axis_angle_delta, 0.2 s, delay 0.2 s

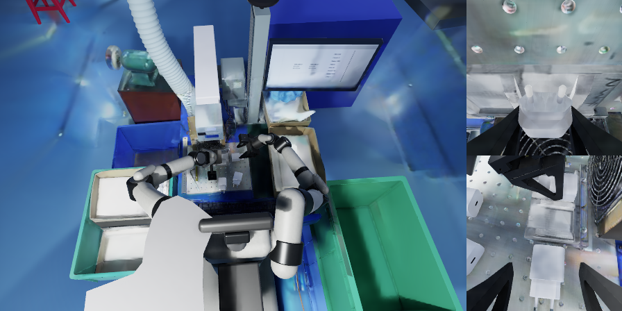R 499 -61 71, -6 77 -64, 99 11 4, 59. L 503 82 28, 50 -1 -87, 1 100 -1, 40. Camera -178 18 1226, 50 -3 -87, -7 -100 0

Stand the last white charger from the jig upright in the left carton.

right position: -4.6 0.8 0.9; rotation: -0.68 -0.50 0.54 28.5; gripper: 6.0
left position: -1.7 1.3 4.5; rotation: -0.70 0.00 0.71 7.4; gripper: 3.4
